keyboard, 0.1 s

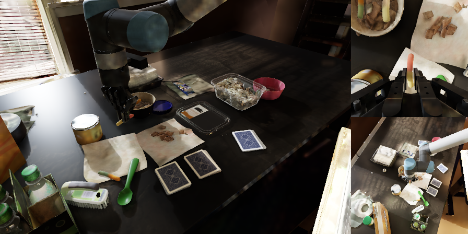R -163 374 543, 1 100 -1, 78 -1 -62, 11. Camera 473, -2 58 81, 100 3 0

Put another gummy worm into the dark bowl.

> d3 f1 w21 x11
